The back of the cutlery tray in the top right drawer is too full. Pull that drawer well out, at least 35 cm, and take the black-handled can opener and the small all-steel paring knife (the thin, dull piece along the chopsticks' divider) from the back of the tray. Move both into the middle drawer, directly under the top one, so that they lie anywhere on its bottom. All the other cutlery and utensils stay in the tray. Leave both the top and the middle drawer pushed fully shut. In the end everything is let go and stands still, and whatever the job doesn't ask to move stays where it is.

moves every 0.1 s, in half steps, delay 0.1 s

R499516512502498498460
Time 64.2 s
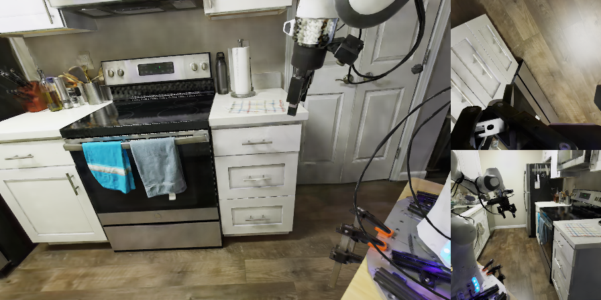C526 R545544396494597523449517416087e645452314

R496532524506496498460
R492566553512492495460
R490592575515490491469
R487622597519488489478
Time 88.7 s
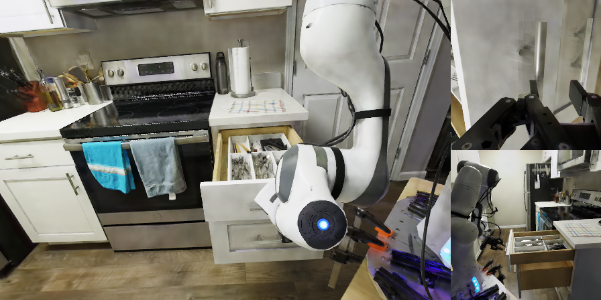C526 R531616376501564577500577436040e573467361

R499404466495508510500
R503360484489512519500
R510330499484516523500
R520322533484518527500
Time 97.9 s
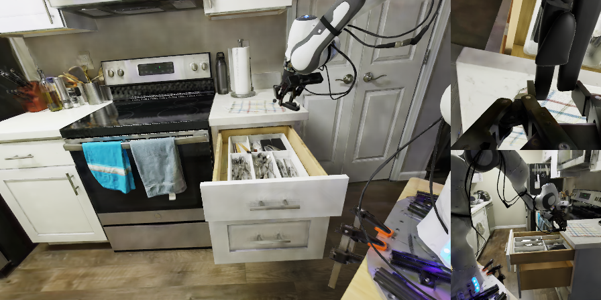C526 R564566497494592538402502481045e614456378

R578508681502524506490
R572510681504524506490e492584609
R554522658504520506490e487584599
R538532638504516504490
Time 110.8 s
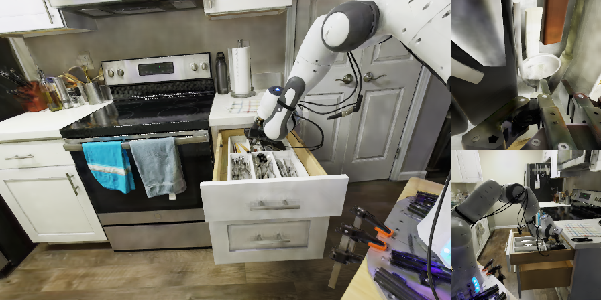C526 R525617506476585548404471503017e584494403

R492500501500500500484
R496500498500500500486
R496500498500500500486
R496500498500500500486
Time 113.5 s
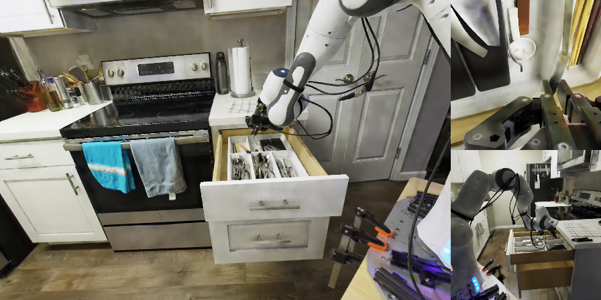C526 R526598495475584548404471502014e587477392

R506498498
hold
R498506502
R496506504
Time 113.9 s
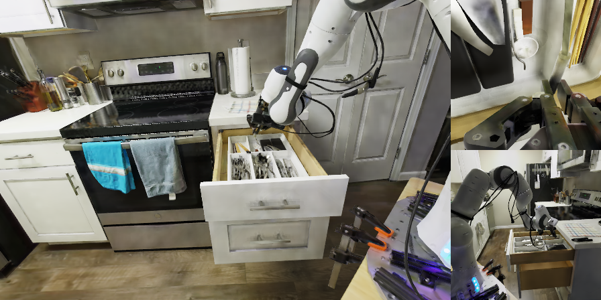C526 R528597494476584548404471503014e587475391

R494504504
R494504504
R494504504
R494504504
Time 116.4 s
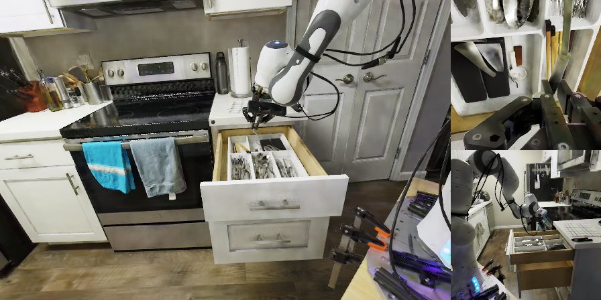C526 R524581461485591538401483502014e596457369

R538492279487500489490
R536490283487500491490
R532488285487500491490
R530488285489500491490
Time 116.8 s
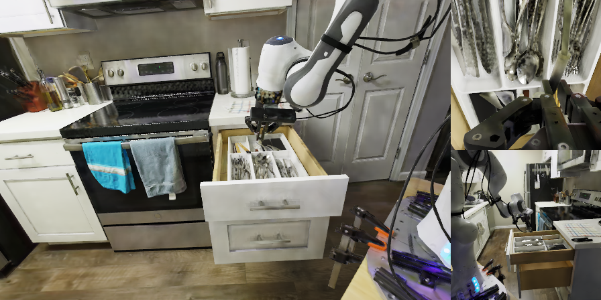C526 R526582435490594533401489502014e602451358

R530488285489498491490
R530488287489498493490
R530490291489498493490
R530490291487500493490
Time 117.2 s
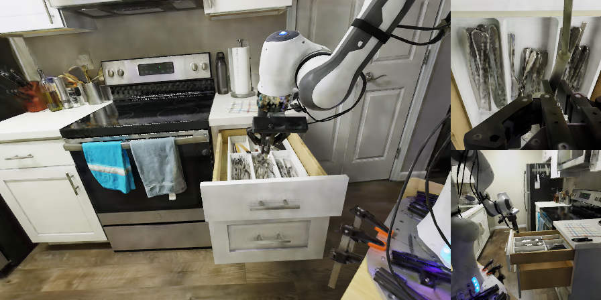C526 R526581403495596528400495501014e611447346

R531500301487500493490
R530510313487500493490
R529540349489500493490
R527566382492502495490
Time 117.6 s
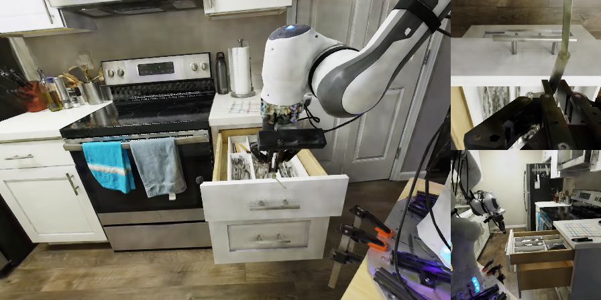C526 R527582376498597524400498500014e616446340

R525610426492502497490
R519648454492502499490
R513672481494502498490
R510682495492502499490
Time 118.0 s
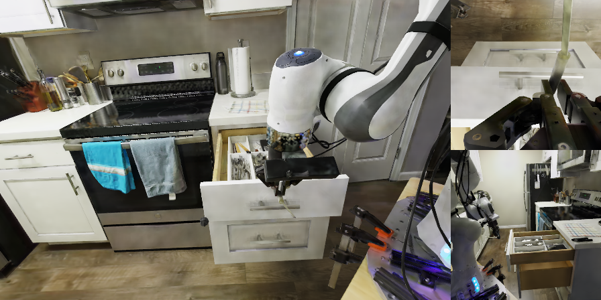C526 R530597368500597525400500500014e606448343

R505660512490502499490
R496632526490502499490
R491598537492502501490
R489570539494502502490
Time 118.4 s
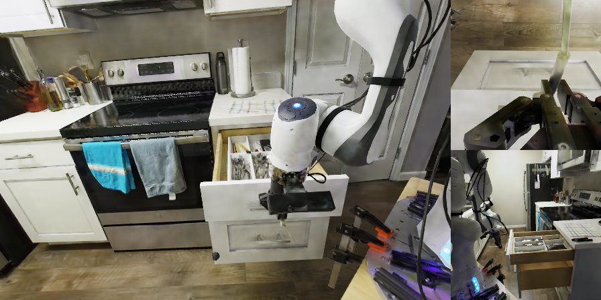C526 R532617372501597523400501500014e588455353

R491544537
R494526531
R498512528
R500506526
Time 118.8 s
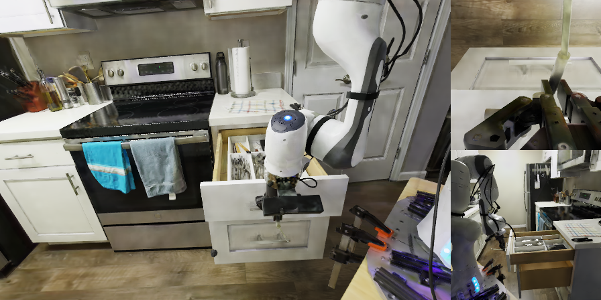C526 R530623378501597522400501502014e581460358

R503502536
R504500550
R504500584500496500490
R504500612502496500490
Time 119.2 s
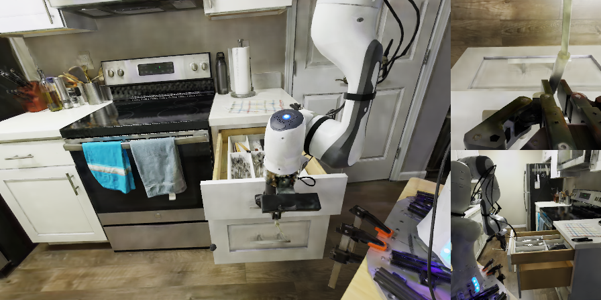C526 R530623382501598521400500502014e581461361

R505500648506498500490
R505498674508498499490
R504498690510496501490
R505498694510496501490
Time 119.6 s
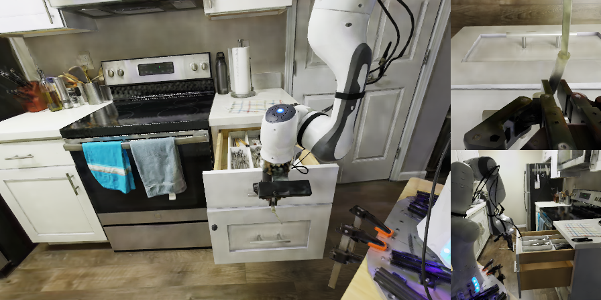C526 R531623398502597524400501503014e581463366

R504498692510496501490
R502500688508494501490
R500502681508494501490
R497504677508494501490
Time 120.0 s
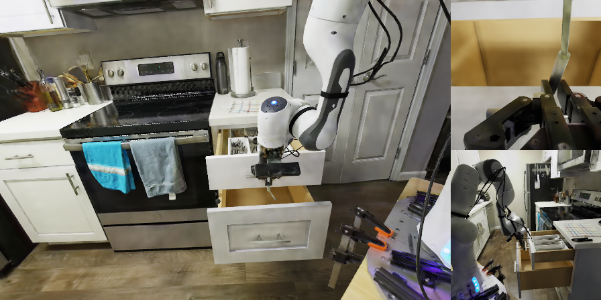C526 R532622426502595530400501503014e581467375

R495504673508496501490
R493506673506496502490
R494506661506496502490
R493506651506494502490e496554558
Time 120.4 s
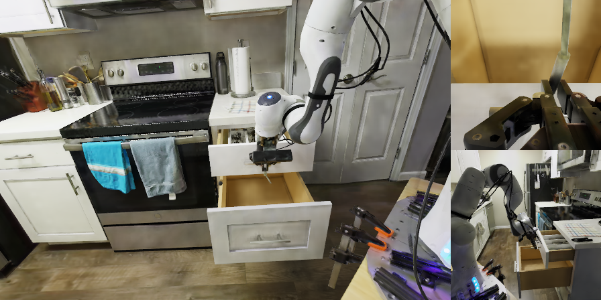C526 R532622452502594535400501503014e582473384

R491508627504494500490
R490508605
R489510589
R490512579
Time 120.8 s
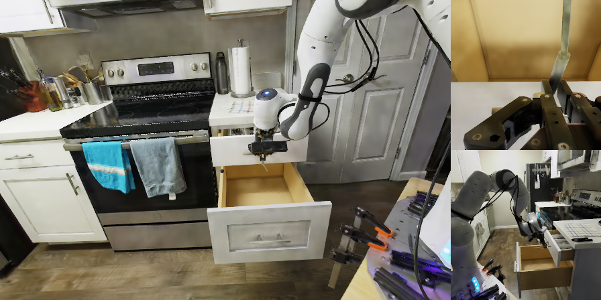C526 R533621473501592538400500503014e583479392

R491512567
R492512557
R491510547
R491510543
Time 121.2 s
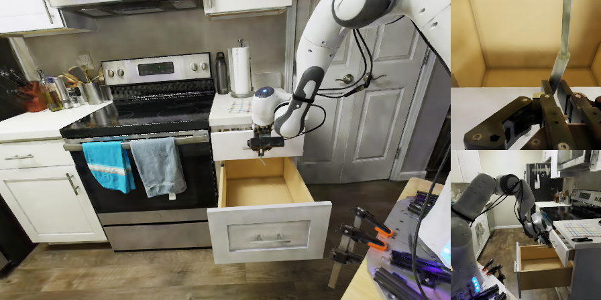C526 R533622484501592538400500503014e585484397

R491508541
R491508541
R493510541
R493510541
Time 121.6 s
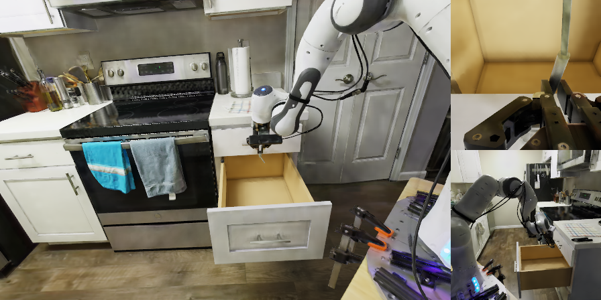C526 R533621490501592538400500503014e586486400

R493510537
R492510533
R492510527
R492510523496496500490
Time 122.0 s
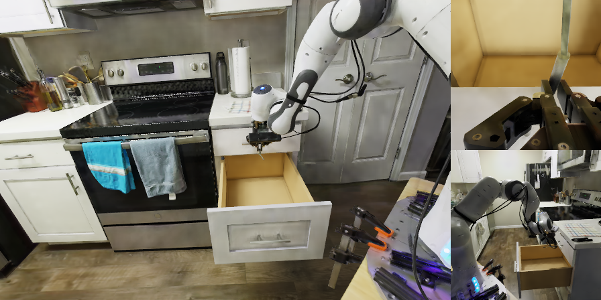C526 R533622496502592539400500503014e588489403

R492510521496496500490
R491510519496494500490
R491508519496494500490
R492506523496494500490
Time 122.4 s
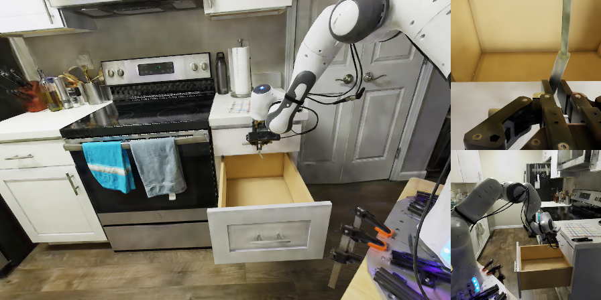C526 R533622499501592538400500503014e589492404

R494502521
R494500521
R495498518
R495496518
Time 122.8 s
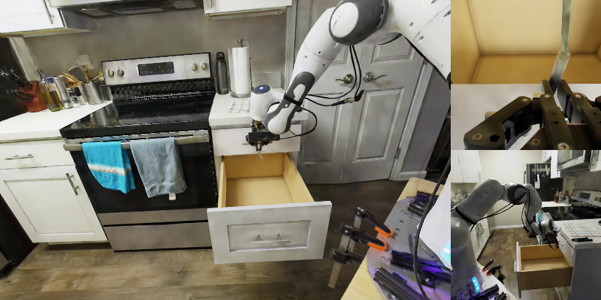C526 R532623499501593537400500503014e589493405

R495496518
R495494518
R495494518
R495494518
R494496498
R492498479
R490506443
R487514407
R486536395
R490552396
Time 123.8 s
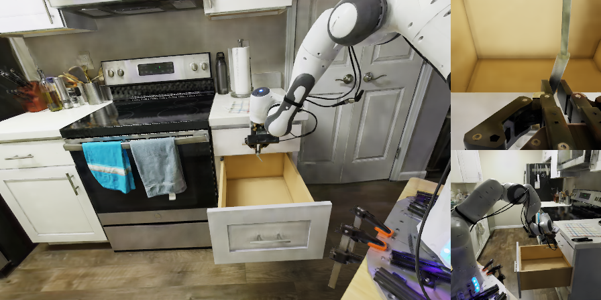C526 R530626495500593537400500502014e587493404

R492584426502498498490
R493612454
R488648477
R481674491
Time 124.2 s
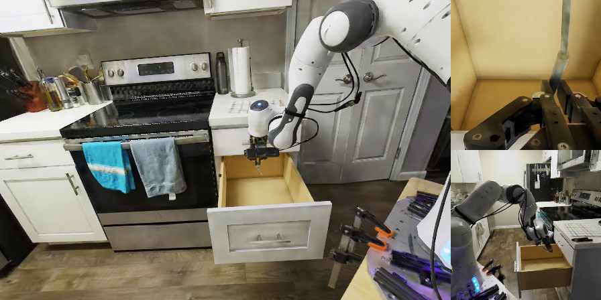C526 R529640483502593536400502502014e579500402

R472686504506496504490e440674504
R465690511506496504490e448690500
R463672513508496503490
R459654513508496503490
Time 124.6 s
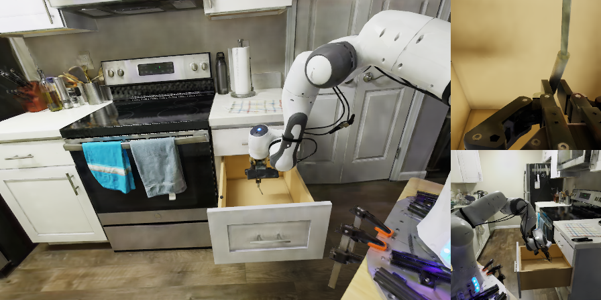C526 R529663482503593535400502503014e574517403

R463624517508496503490
R469600518508496503490
R477574520506496504490
R481554517506496504490
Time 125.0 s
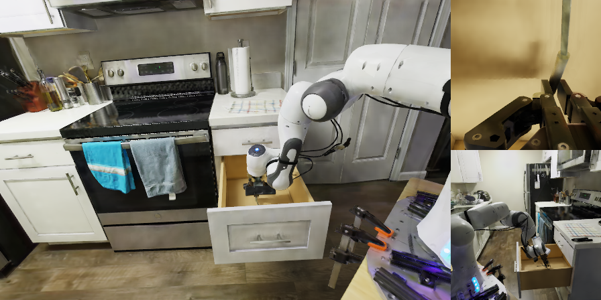C526 R526683481502593537400501502014e573537403

R485532515504496502490
R489518513
R493508511
R495504508
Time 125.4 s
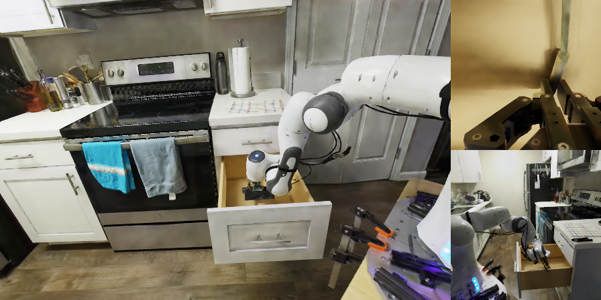C526 R525687482501593538400500502014e573544402

R496502506
R498502504
hold
hold
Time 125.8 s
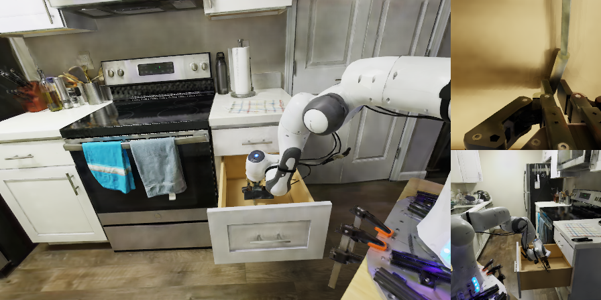C526 R524687484500592538400500502014e574545402

hold
hold
hold
hold
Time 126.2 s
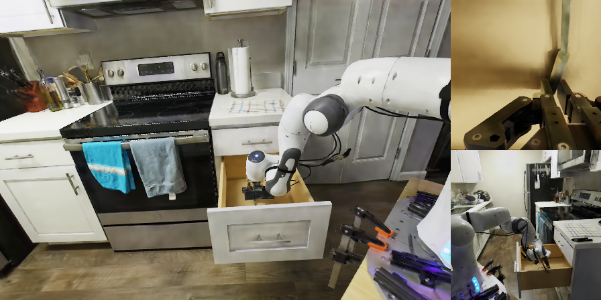C526 R525687484501592538400500501014e574545402

hold
hold
hold
hold
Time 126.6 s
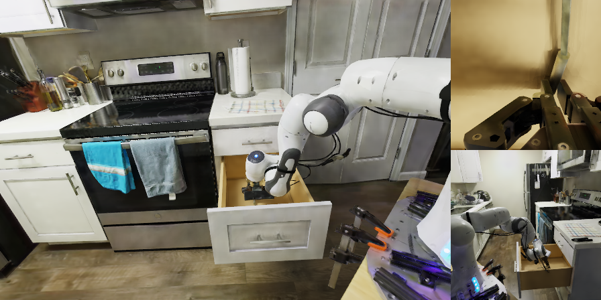C526 R524687484501592538400501500014e573545402

hold
R502500498500502500521
R500500498500502500521
R500500498500502500521
R500500498500502500513
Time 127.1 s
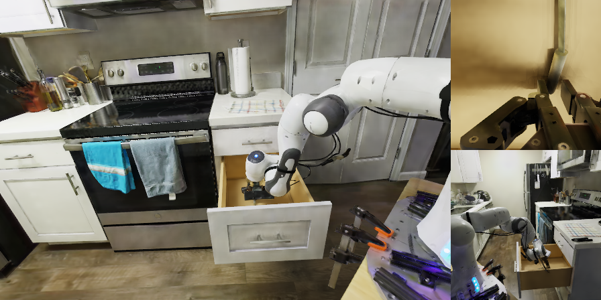C526 R524687484501592539400501500031e573545401

hold
hold
hold
hold
hold
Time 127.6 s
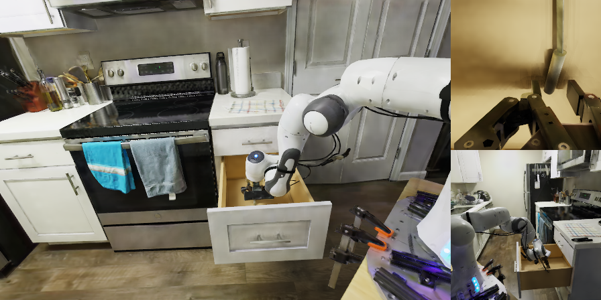C526 R524687484501592539400501501035e573545401

hold
hold
hold
R502480496
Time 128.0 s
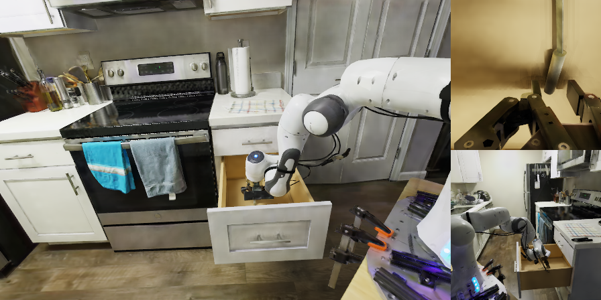C526 R524687483501592539400501501035e573544401

R501458492
R505414486500498500523
R506372477498498500523
R524332472498498500520
R543306465496498500511
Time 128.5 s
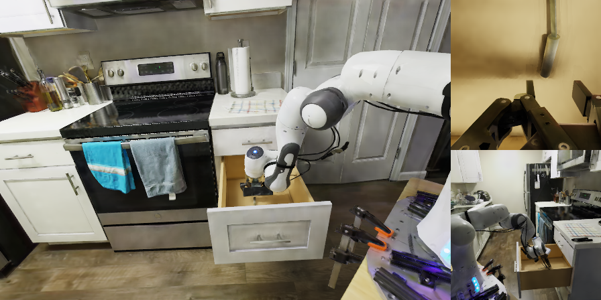C526 R523679484501592540400500501051e571536401

R561294455
R572292446494498500500
R576294440492498501500
R573296434492498501500
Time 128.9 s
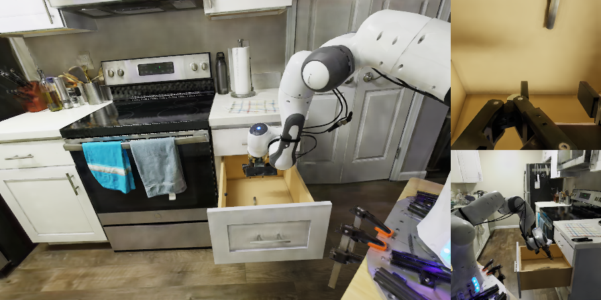C526 R529652486501591542400501502058e571511399

R571298434492496501500e576294442
R572300438492494499500e591306435
R576302446490494499500
R579304452488492499500
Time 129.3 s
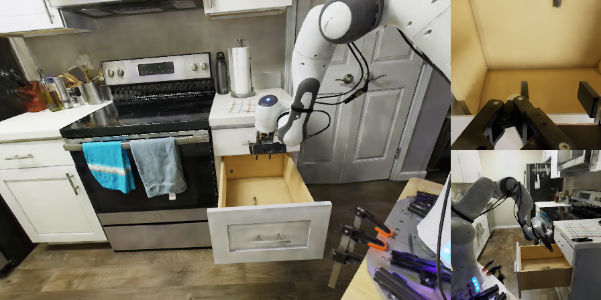C526 R537624483501591542400500504058e579485393

R582306464486492499500
R584306474484490499500
R587310485484488499500
R588314493482486499500
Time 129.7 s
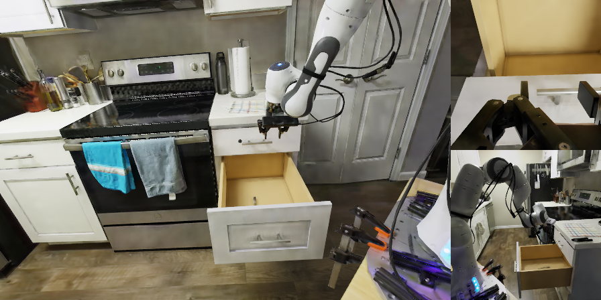C526 R548598483502593536400500506058e595466385

R589324507484486499500
R588334517484486499500
R584366546486488499500
R576392573488488499500
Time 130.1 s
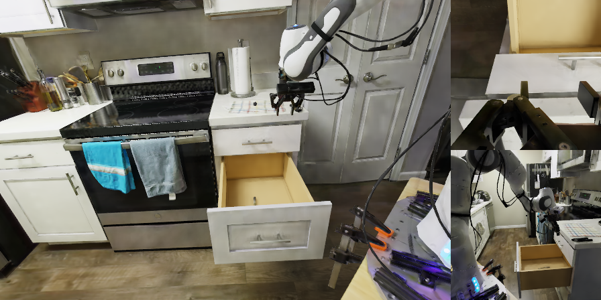C526 R563570486501596527400500504058e608456376

R569440613492488499500
R563478644496488498500
R554512664498490500500
R551534677498490500500
